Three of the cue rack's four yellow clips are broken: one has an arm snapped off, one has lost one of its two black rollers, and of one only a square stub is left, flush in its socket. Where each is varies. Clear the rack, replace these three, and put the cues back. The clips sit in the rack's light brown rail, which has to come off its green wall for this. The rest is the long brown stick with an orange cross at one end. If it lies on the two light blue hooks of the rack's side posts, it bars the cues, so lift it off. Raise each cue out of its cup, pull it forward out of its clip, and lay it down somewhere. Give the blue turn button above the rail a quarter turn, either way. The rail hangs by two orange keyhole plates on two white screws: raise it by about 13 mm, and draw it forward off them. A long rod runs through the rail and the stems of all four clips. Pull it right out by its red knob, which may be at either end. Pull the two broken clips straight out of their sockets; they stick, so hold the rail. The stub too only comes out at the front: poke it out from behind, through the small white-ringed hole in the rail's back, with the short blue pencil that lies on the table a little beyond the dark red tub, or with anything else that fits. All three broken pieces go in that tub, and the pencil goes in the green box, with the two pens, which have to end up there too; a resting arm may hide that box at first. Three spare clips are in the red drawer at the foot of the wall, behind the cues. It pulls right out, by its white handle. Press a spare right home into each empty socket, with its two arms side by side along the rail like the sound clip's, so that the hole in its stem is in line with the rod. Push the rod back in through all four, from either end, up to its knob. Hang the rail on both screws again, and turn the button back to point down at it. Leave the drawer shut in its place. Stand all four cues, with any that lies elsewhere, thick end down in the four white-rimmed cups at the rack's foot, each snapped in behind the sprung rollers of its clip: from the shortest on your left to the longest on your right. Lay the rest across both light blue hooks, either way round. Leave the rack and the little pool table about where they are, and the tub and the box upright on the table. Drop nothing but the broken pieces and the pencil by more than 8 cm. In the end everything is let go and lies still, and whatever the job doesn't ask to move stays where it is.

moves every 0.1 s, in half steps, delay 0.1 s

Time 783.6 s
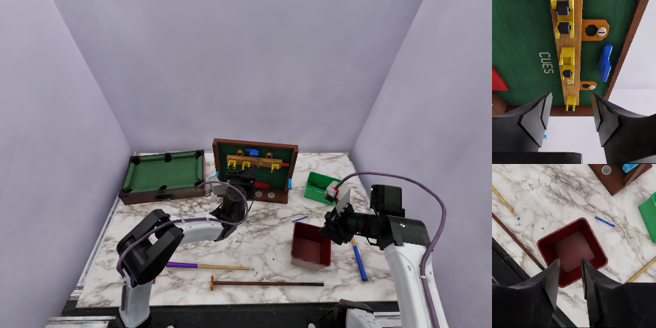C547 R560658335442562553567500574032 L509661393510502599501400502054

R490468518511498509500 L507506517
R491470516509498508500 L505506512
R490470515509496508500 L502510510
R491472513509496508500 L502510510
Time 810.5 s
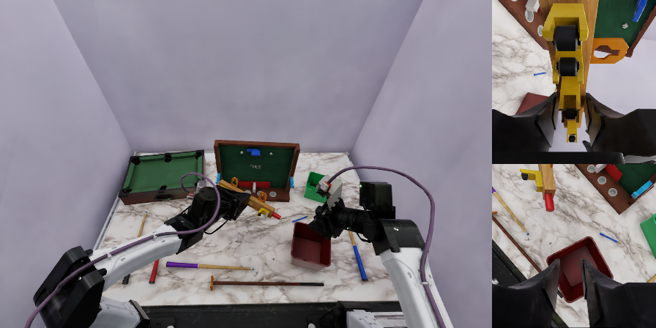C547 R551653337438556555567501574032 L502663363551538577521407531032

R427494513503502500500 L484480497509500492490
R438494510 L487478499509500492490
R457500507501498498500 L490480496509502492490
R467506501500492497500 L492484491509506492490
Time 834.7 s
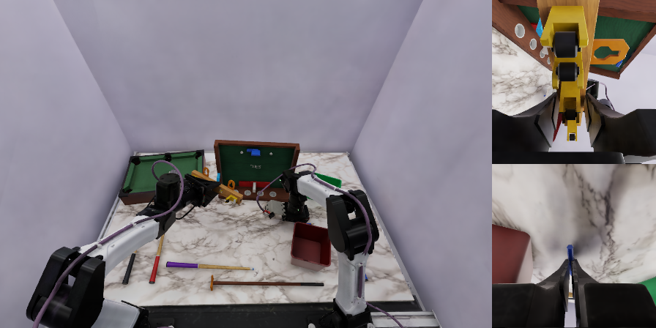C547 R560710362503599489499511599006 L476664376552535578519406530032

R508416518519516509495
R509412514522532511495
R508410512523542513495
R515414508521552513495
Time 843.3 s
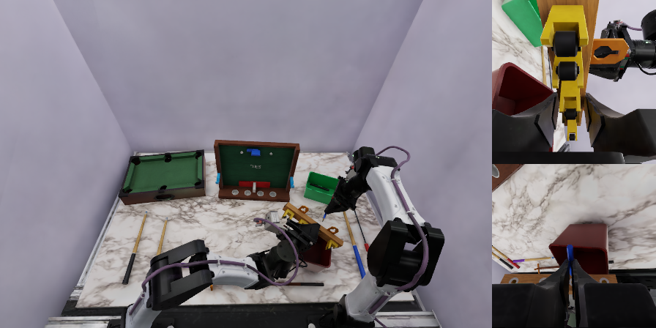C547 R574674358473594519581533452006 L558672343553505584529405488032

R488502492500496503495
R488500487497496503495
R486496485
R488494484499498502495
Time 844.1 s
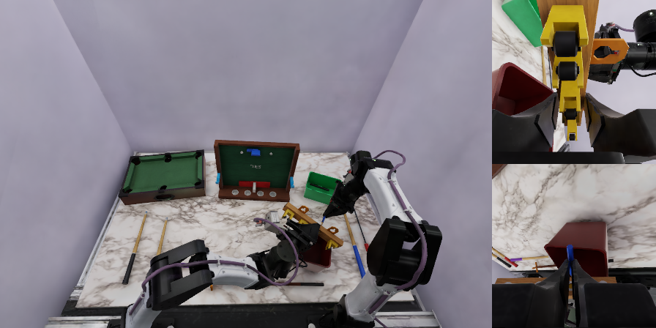C547 R573677356472595516581532451006 L558672343553505584529405488032

R492486493
R492486493
R492486493
R494486495
R497492495
R497498497
hold
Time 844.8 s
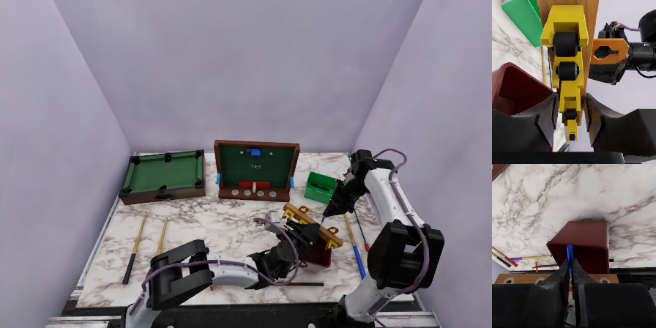C547 R572675356473595518582533453006 L558672343553505584529405488032

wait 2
R498502493496500502495
R498502487493500502495
R497502482490500502495
R498502485490500502495
R498502485490500502495
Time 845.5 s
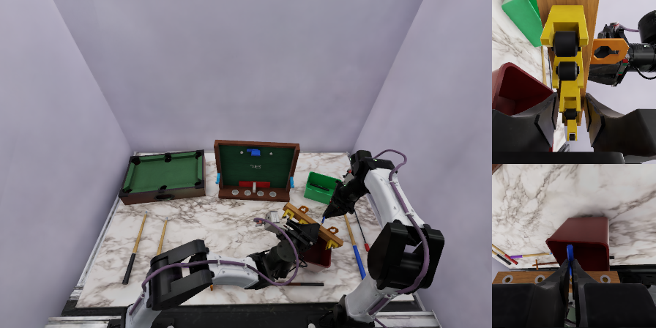C547 R572675354472595515581532452006 L558672343553505584529405488032

R498502485492500501495
R498502485492500501495
R498502485490500502495
R499502483490500502495
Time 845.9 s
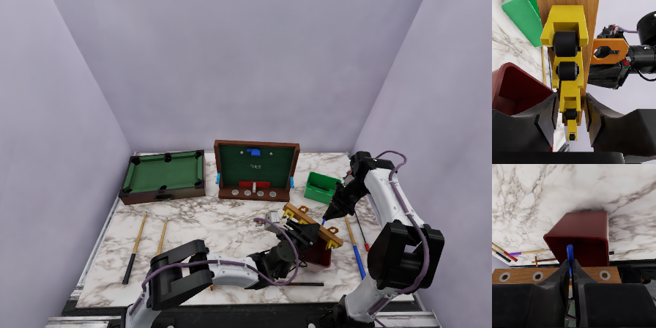C547 R571675352471595512581531451006 L558672343553505584528405488032

R497502482490500502495
R501502487492500501495
R501502493494500500495
R496504489494498500495
R492504485494496500495
R487506481492496501495
R483506480492494501495
R482504479493494502495
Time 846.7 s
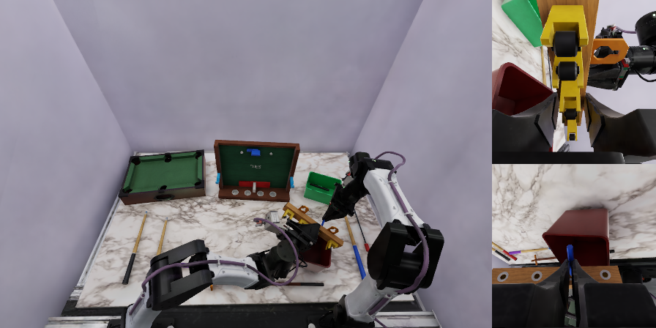C547 R570675351470595511581531451006 L558672343553505584528405488032

R483504477494494500495
R489500482
R492498488
R495500490
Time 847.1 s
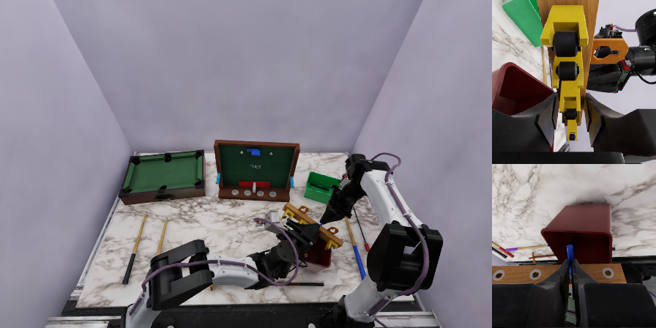C547 R568676349470595508583530453006 L558672343553506584529405488032

R498500496
hold
hold
hold
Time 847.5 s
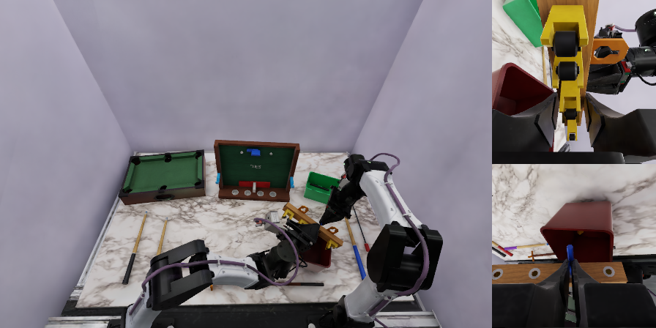C547 R568676348470595507583530453006 L558672343553506585529405488032

R509500511500502500495
R519500524501504498495
R528498538501508498495
R536498550503510500495
R550502573512508492495
R558504586522504484495
R558502591528500480495
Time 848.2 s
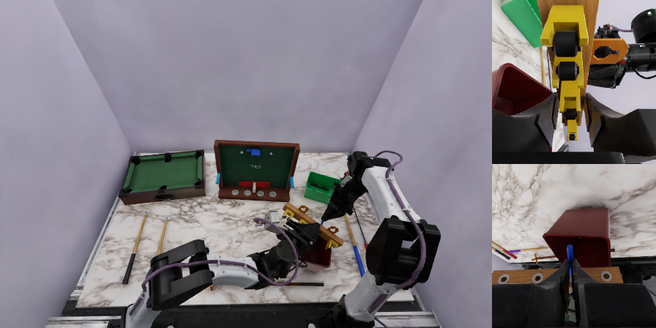C547 R571676353470595508581530450006 L558671343553505585528405488032

R561500604535496472495
R565496613538492469495
R562496611535492469495
R561496615536490468495
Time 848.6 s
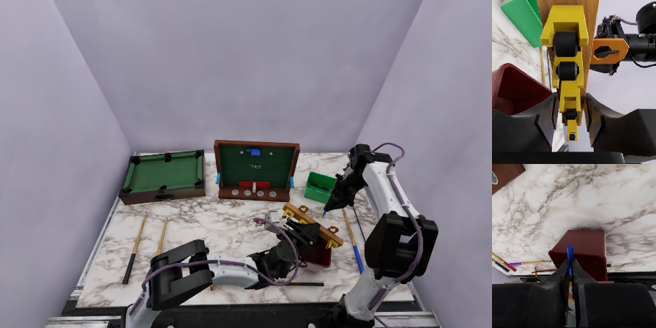C547 R576675363477595520584530454006 L558671343553505585528405488032

R557496617535488467495
R556492621535486467495
R555490628536484465495
R551492630534482464495
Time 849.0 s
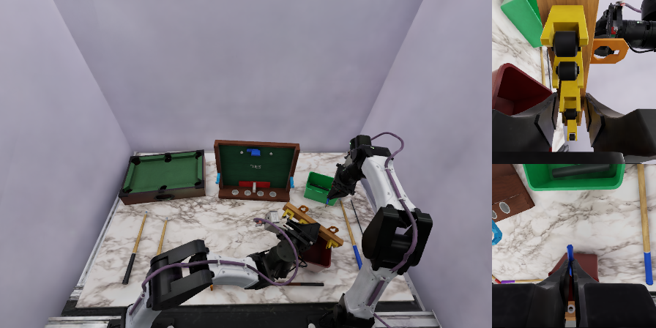C547 R581674376486594531589526461006 L558671343553505585528405488032

R546492623533482465495
R542492625536482462495
R544494626537480461495
R538492608533484465495
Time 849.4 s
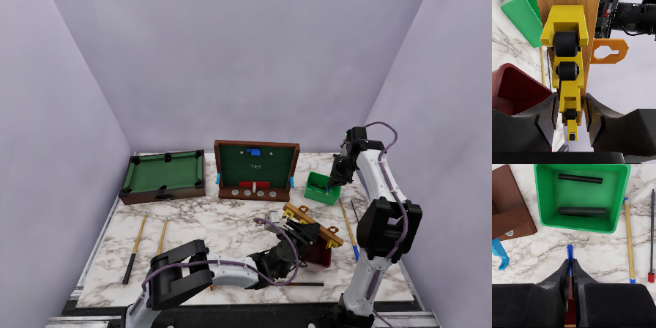C547 R584675390494591541594519472006 L558671343553505585528405488032

R539490614537482464495
R542488616541480459495
R537492612543478458495
R531496607543478458495
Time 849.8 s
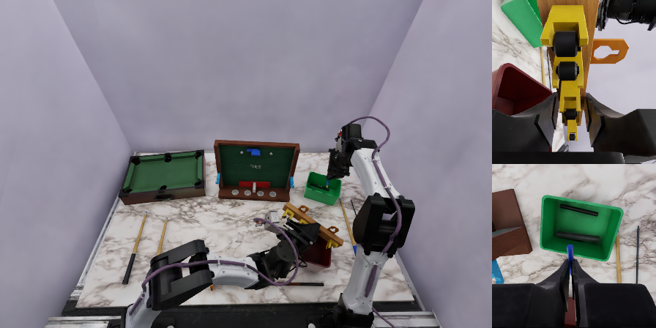C547 R587675400500586551598510483006 L558671343553505585528405488032

R522518578532484470495
R515538550521492479495
R513548533513498488495
R512544529512502492495
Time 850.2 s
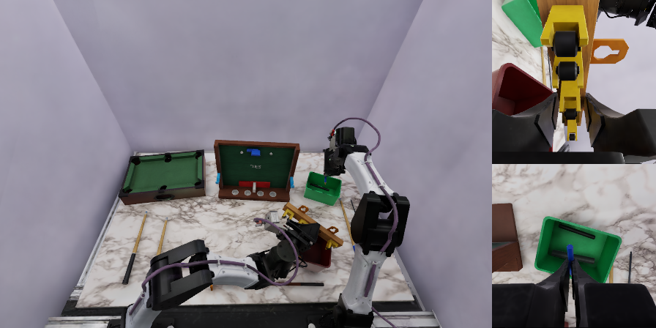C547 R586681406503581558600503492006 L558672343553505585528405488032

R513522533515502492495
R515518532514502493495
R515516529514502493495
R514520526511502494495
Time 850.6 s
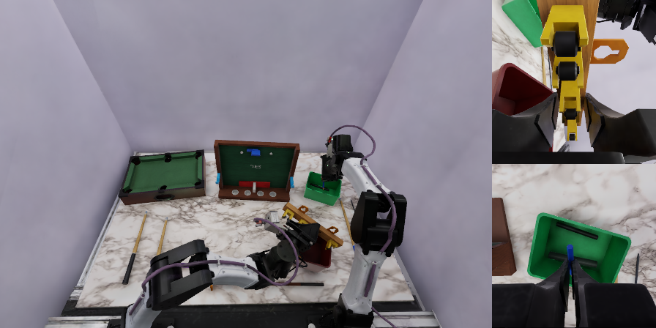C547 R586688406503582557600502492006 L558672343553505585528405488032

R514522523511502494495
R514514526511502494495
R515510529511502494495
R514506523508502494495
